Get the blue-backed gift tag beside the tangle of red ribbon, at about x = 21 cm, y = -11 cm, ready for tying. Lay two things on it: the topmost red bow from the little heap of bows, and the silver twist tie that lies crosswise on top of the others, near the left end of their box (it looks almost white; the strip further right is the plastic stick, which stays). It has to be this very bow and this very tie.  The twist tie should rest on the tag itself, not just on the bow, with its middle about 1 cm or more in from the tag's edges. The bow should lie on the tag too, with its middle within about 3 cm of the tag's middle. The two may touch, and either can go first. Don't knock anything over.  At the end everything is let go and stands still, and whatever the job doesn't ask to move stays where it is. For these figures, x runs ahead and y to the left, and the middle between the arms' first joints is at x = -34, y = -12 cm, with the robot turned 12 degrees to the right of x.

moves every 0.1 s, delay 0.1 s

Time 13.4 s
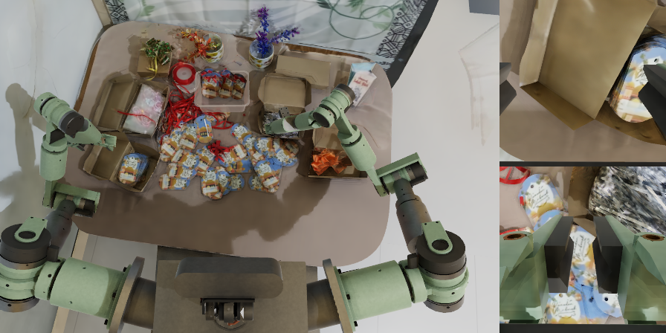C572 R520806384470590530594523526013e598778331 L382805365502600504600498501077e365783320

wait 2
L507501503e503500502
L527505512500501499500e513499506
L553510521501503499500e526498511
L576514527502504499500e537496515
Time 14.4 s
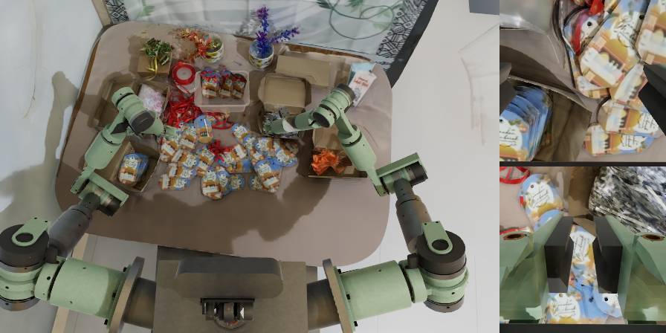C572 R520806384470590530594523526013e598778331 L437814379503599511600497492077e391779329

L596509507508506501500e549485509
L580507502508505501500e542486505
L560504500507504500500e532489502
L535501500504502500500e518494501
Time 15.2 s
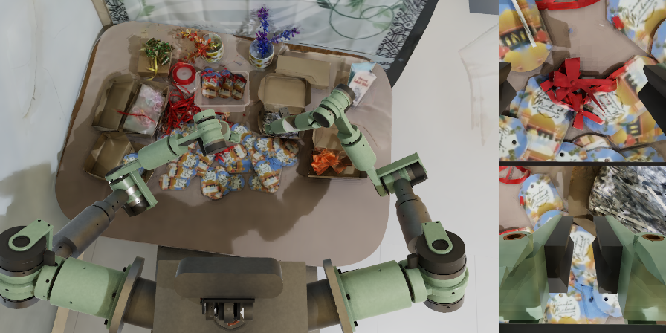C572 R520806384470590530594523526013e598778331 L476818380505597523599499484077e412772332

hold
L499503502500500500460
L499507504501500500460
L498510504501499500461
L498510504500499500480e488496507
L498510503e487494509
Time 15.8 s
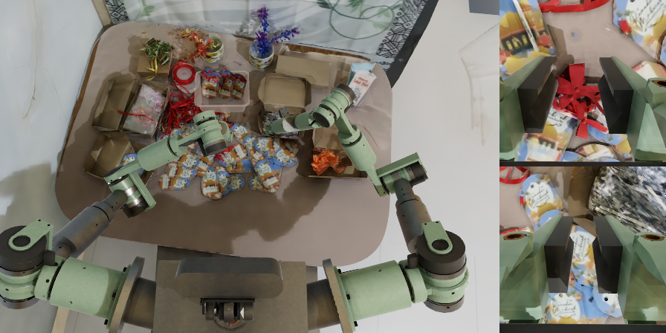C572 R520806384470590530594523526013e598778331 L475821382504597523599500485026e410773331

L498510503
L499511502
L499511501
L499506500e493497505
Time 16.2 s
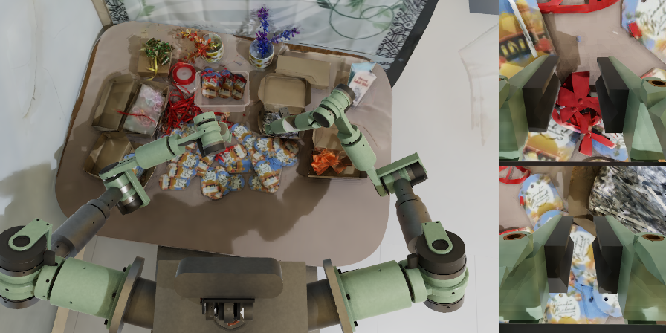C572 R520806384470590530594523526013e598778331 L475826383504597523599500486025e407772333

L500505500e492495506
L500506501
L500505500
L500503500
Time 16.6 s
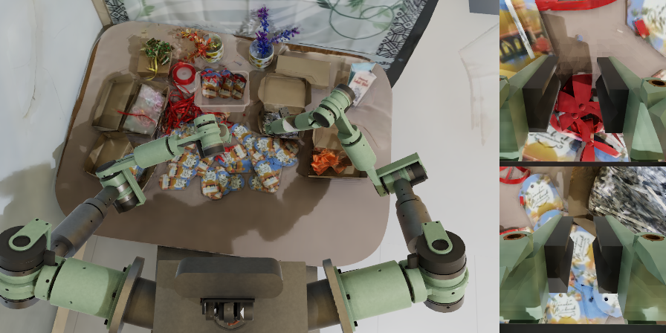C572 R520806384470590530594523526013e598778331 L475828383504597524599500485025e405771334

L500501500500499500475
L500500500500499499475e496497504
L500500500500500500485e495497504
L500500500500501500492
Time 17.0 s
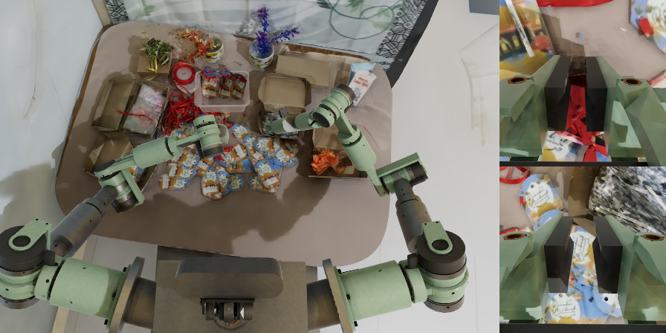C572 R520806384470590530594523526013e598778331 L474829383504597524599500486009e404771334

L500500500500500500492
L500501500500500500492
L501495500
L499490500
L500489500
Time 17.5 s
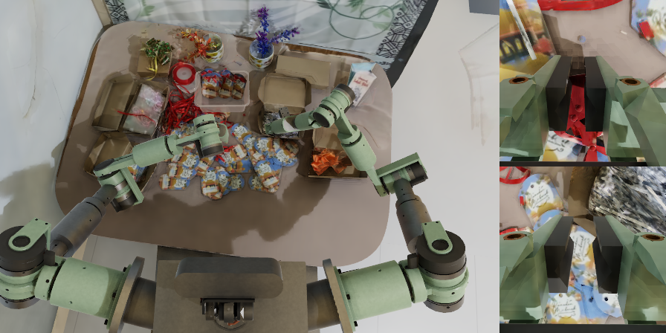C572 R520806384470590530594523526013e598778331 L474828384504597524599500486008e404770335

L500489500
L500488500e497490509
L500488500e497488510
L499493501
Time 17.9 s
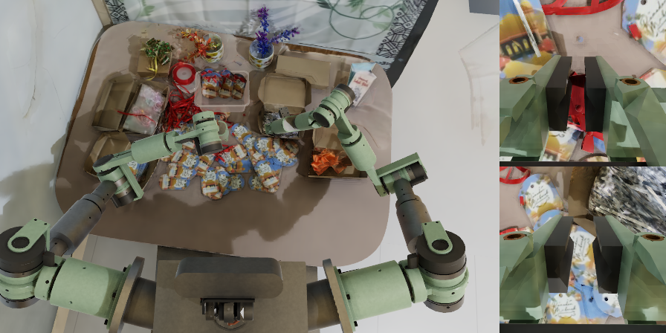C572 R520806384470590530594523526013e598778331 L475823383504597524599499486008e404768337

hold
hold
hold
L499501502500501500492e499499501
L494502506499505500492e493499502
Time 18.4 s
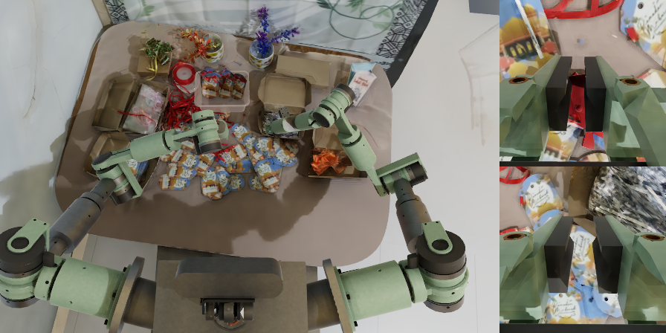C572 R520806384470590530594523526013e598778331 L474822384504597524599500486008e402767339

L489503512499510501492e487498504
L484504516499513501492e481497505
L481504518499515500492e476497505
L479504520500516499492e474497504
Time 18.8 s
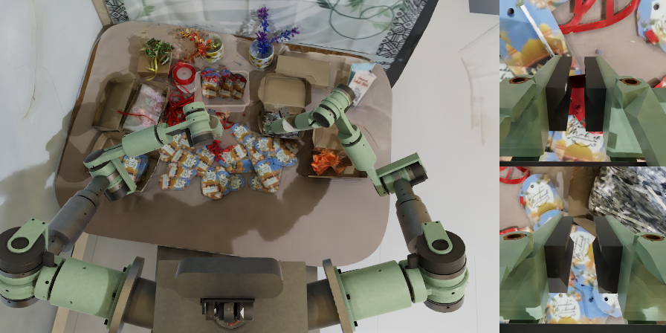C572 R520806384470590530594523526013e598778331 L469822388507597521595500468008e397766340

L479503519500515499492e475497504
L481502517500513500492e479496503
L485501514501510500492e484497502
L491500508501506499492e489498501
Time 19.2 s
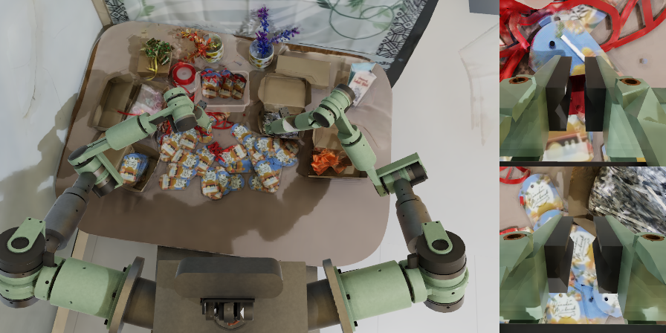C572 R520806384470590530594523526013e598778331 L460824397512597520585500447008e388764342

L496500503e495499500
hold
hold
hold
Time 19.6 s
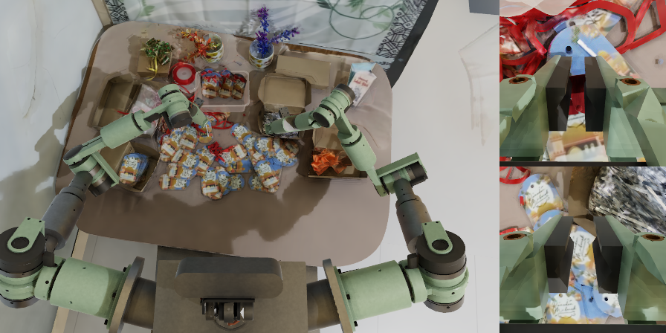C572 R520806384470590530594523526013e598778331 L459824398513597520584500445008e386764342

hold
L502503500
L505506500
L505507500500501501492
L504507499
L503505499
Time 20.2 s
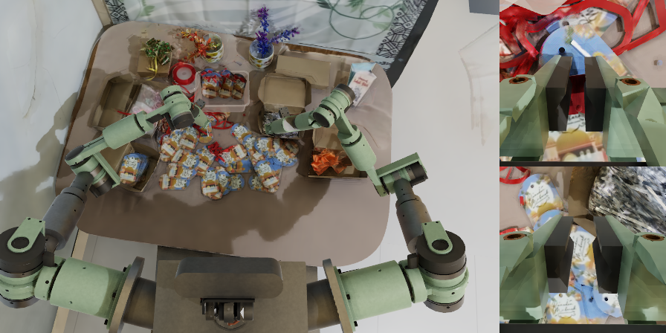C572 R520806384470590530594523526013e598778331 L460826398513597519583500445008e386764342

L501504500500501500492
L500505500
L500504500
L500503500
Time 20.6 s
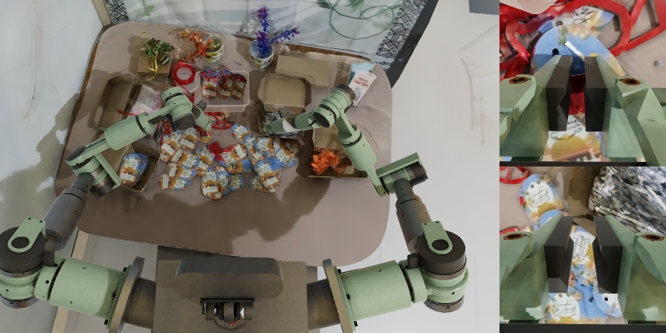C572 R520806384470590530594523526013e598778331 L461828398513597519583500444008e387765341

L500502500500500500516
L500501500500500500516
L500500500500500500514
hold
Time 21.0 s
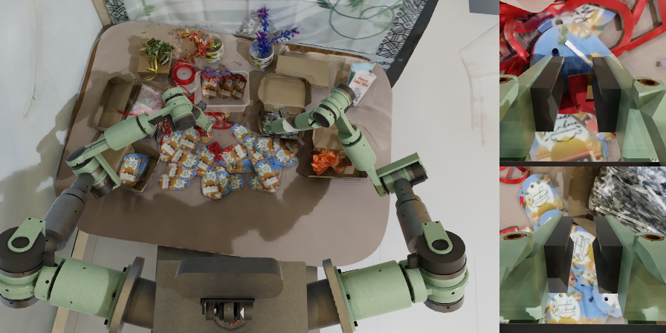C572 R520806384470590530594523526013e598778331 L461828398513597519583500444022e387765341

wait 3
L499495499
L499489498
L498488498
L498488498
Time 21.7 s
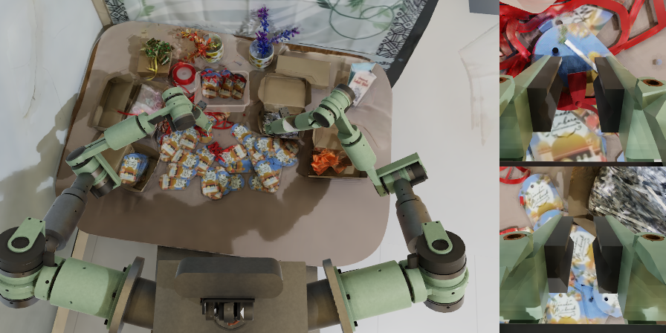C572 R520806384470590530594523526013e598778331 L461826397513597519582500443022e387765341

L499493499
L500498500
hold
hold
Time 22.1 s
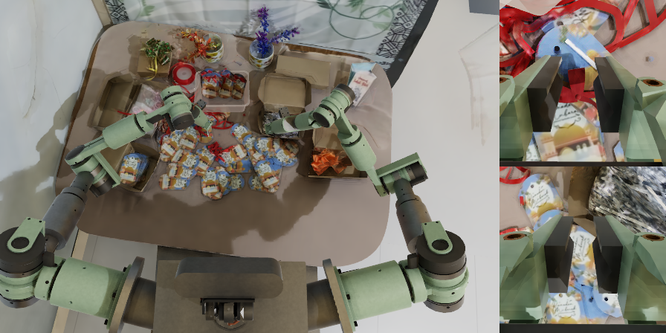C572 R520806384470590530594523526013e598778331 L461824397513597519582500443022e385764342

L497495495e495500500
L488484483499500499500e485502498
L476473471e475503495
L468470465e470503494
L468473468e472502494
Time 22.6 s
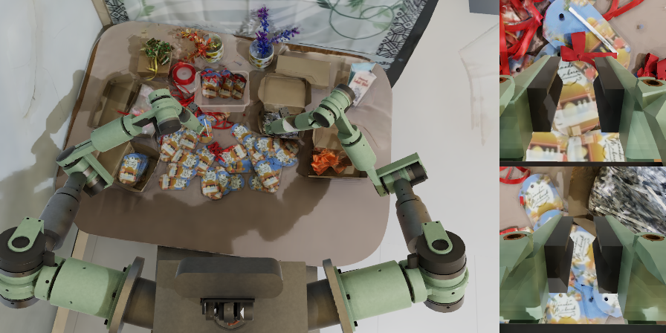C572 R520806384470590530594523526013e598778331 L454815388515597519582499443022e380764341

L477482480501501501500e481501495
L490493493e492501498
L498499498
hold
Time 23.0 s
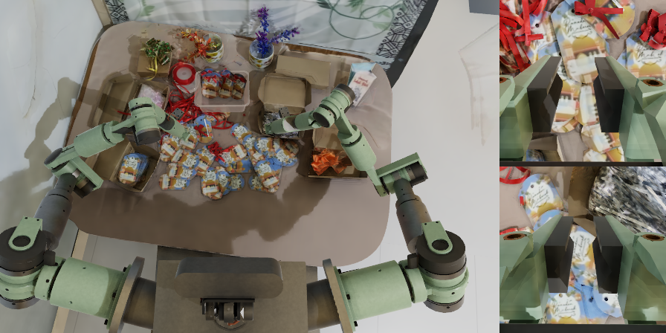C572 R520806384470590530594523526013e598778331 L446808381513597520582500443022e373765340

hold
hold
hold
hold
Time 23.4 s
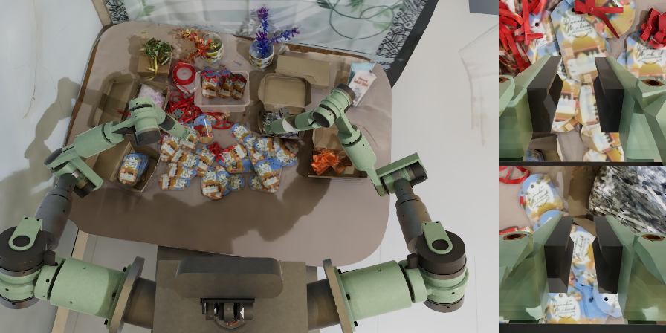C572 R520806384470590530594523526013e598778331 L446808381513597520582500443022e373765340

hold
hold
hold
hold
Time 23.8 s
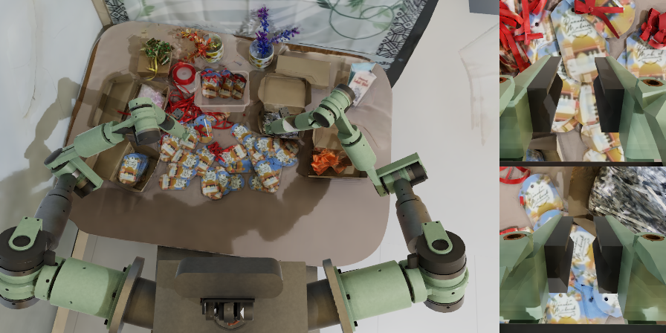C572 R520806384470590530594523526013e598778331 L446808381513597519582500443022e373765340

hold
hold
hold
hold
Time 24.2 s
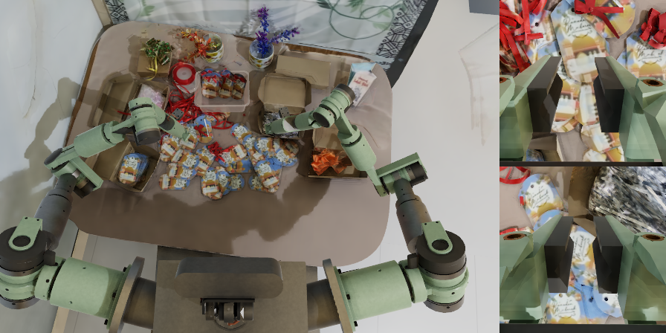C572 R520806384470590530594523526013e598778331 L446808381513597519582500443022e373765340

done
